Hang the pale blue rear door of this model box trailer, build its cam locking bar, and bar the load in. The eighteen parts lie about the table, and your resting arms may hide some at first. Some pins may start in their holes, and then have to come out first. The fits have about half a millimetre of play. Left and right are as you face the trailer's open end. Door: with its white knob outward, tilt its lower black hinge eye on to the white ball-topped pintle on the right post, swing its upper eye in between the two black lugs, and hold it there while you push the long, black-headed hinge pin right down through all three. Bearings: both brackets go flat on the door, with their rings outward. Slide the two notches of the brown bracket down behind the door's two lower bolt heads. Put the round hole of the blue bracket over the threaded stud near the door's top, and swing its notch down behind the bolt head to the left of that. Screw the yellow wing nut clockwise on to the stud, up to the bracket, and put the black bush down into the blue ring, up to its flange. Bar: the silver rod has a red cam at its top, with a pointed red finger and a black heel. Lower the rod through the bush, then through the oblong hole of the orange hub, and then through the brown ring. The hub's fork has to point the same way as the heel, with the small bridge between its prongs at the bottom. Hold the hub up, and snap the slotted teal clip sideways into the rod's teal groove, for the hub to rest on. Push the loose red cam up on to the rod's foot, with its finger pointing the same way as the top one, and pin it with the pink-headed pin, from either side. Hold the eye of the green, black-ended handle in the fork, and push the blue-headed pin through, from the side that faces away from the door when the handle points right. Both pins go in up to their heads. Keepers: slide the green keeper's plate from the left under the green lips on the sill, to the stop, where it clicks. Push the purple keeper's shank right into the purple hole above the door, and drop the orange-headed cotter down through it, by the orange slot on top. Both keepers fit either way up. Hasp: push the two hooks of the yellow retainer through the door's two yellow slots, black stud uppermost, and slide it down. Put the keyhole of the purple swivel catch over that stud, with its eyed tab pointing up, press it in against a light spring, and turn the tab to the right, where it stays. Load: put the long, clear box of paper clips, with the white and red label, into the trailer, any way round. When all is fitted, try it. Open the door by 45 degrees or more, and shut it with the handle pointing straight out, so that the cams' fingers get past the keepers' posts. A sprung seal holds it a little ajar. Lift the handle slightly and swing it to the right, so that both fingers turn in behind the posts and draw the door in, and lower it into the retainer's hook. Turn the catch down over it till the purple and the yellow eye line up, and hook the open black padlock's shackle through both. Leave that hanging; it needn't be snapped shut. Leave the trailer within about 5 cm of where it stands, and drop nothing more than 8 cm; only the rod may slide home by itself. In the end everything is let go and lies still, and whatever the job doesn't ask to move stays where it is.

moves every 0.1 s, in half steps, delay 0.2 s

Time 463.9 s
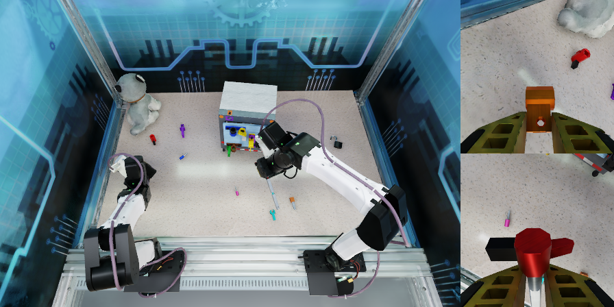C559 R525703355474594524587512547012 L412725367473563573563455563019

R450352571558492535490 L560494490508526465490
R461370558550496531490 L547498489504520472490
R463374556548496529490 L543496489504518474490
R463368558550496529490 L547496489506520472490
R458350567556494533490 L554490491508522467490
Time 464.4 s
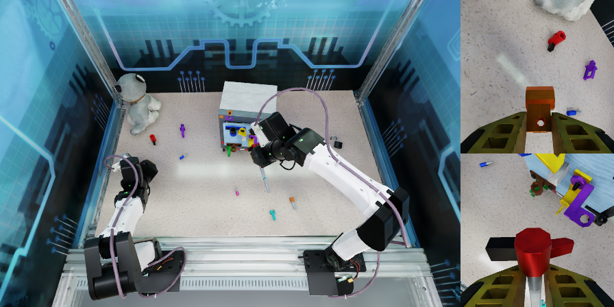C559 R519692363464585538583512554012 L419723368491562578563443553019

R466364560550496531490 L545492489506518474490
R468370560548498529490 L544488491507518476490
R466368560550496531490 L548486493508520473490
R458354569554494535490 L554482493510524469490
R464368560548496531490 L544484493510518473490
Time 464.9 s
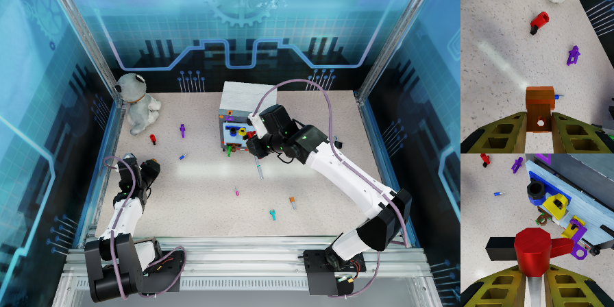C559 R514682369455576548580510559012 L425722368507560580560434545019

R461370556546496531490 L544482493511518475490
R463368556548496531490 L544478497512520473490
R458358563550494533490 L548472499516522471490
R467370552546496531490 L538476500515518477490
R469366550546496531490 L540480498513518477490
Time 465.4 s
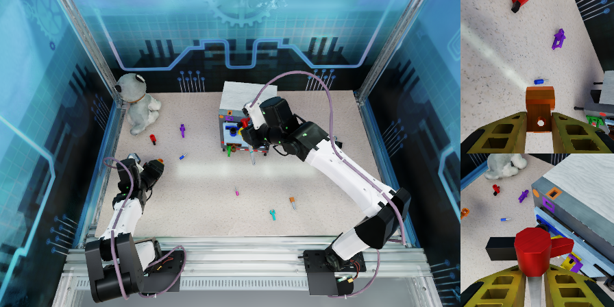C559 R508672375448564556577507563012 L431721367522556580554425538019

R473366548546494531490 L540480500511518477490
R471366548546494531490 L544482499511520475490
R473366546544494533490 L546484497511520475490
R476374542542494531490 L546486497511520475490
R478376539542494531490 L546484497509522477490
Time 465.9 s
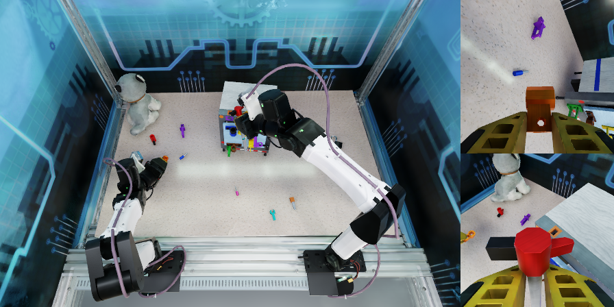C559 R503664381442553562575503567012 L436718368535549580549418529019

R482382535540496530490 L546482497509522477490
R484386533540496530490 L546482497511522477490
R488392529538496528490 L548480497511522477490
R490400527536496528490 L548482495511522477490
R493414524532498524490 L552482495509524477490
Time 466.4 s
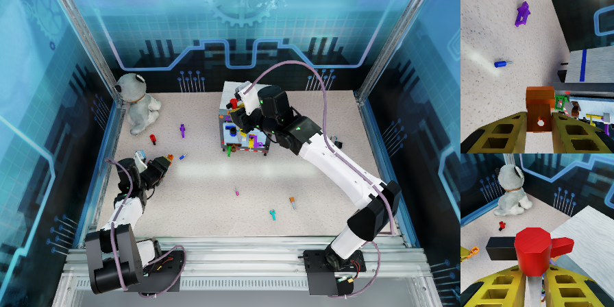C559 R499659385437543565572501569012 L441716369547541579541411522019

R495430522529498522490 L552480495509524477490
R497438518525498520490 L564478496510528473490
R499442516521498519490 L574476497510534471490
R501432514521500519490 L590476501512540467490
R501428514523500519490 L598472502512546463490
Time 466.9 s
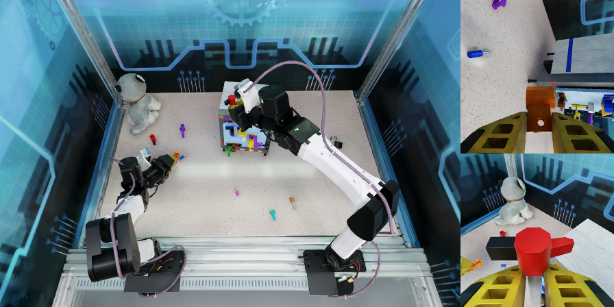C559 R498658387435539566572501570012 L447715371557533575533407516019

R503430514523500519490 L601466506514546465490
R503430514521500519490 L599458510516546467490
R503436512521500517490 L593448516518542473490
R500444508517500513490 L587446519519540477490
R498446504517500513490 L583454515517538479490
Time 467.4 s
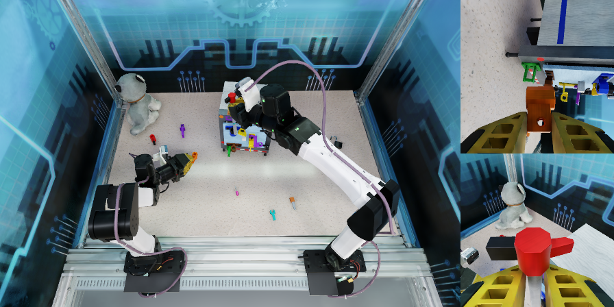C559 R498656388434535567572501570012 L463717373578521559518402511019

R500448504517500513490 L583466513511538481490
R500450504517500511490 L585476511507540484490
R498452504515500511490 L585476511507540484490
R498456502513500509490 L581478507505538486490
R502474498506500506490 L570484504503534488490
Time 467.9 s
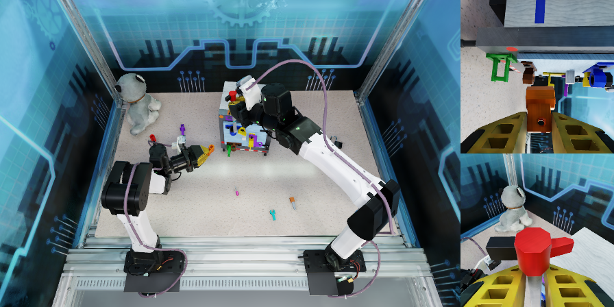C559 R498654389434532568571500570012 L478714379590509543509400503019

R506496492 L560486498501530490490
R506504492496500496490 L542488493502522492490
R504510494494500496490 L536492492500520494490
R502516496494500494490 L532494492500518494490
R502518496492500494490 L534494494500518494490
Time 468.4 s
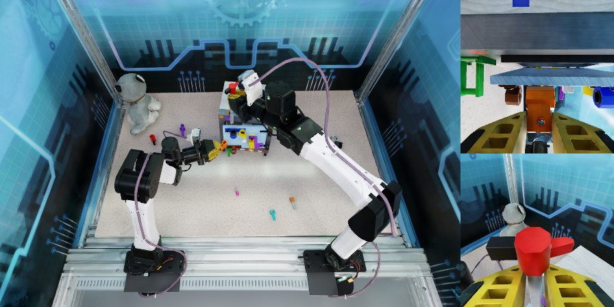C559 R498647389432523570571499570012 L489713382596503529503400501019

R502516496494500494490 L534496492500518494490
R502510498494500496490 L531496490500518496490
L530494492500516496490
L530496492500516496490
R498496502 L525496490500514496490
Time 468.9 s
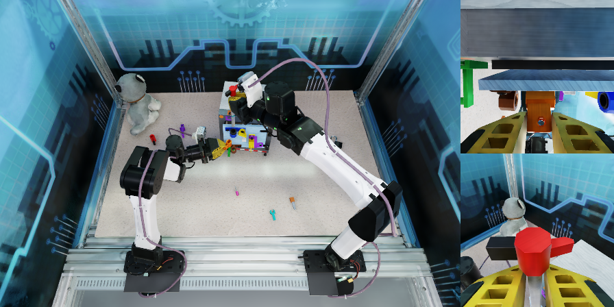C559 R498650389433527569571499570012 L492713384597501524501400501019

L519500489500512498490
L515498487500510498490
R498502502 L513498487500510498490
R498504502 L513498489500510498490
R498504502 L513498489500508498490
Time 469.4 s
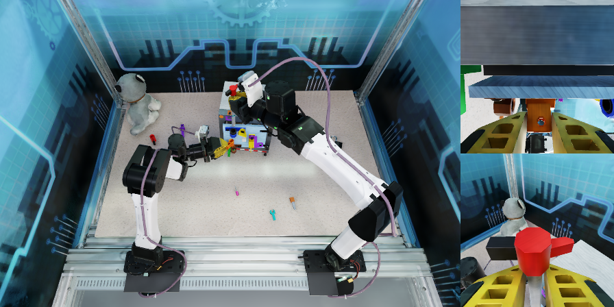C559 R498649389433527569571499570012 L494712384598500521500400501019

R498504502 L511498489500508500490
R498504502 L506498492
R498504502 L502500496
R498504502
R498504502
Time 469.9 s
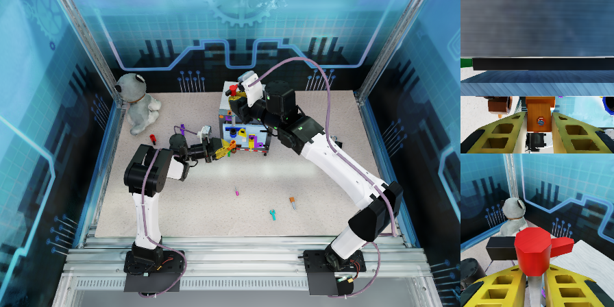C559 R498649389433527569571499570012 L496712382599499517499400500019

R498504502
R498504502
R498504502
R500508500500498502490 L500506500500496500490
R500512498 L500512498500494498490
R500514498 L500512498
R502520494500496502490 L502518494500494498490
R504522492500494502490 L502522494498492498490
R506516492 L500522494498490498490
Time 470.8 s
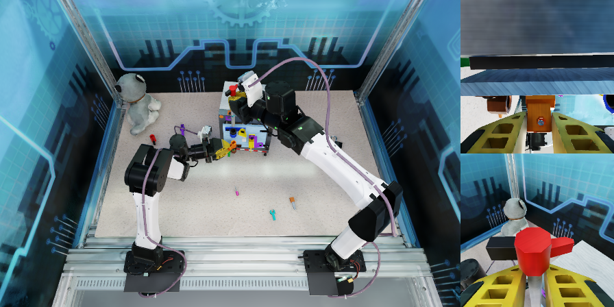C559 R498650389432527568570500571012 L496712382599498516498400499019

R506502492 L498520496496492498490
R505490490506498504490 L496514498496492500490
R505488490506498504490 L496510498496492500490
R505490490 L496510498496492500490
R507490490 L496510498496494500490
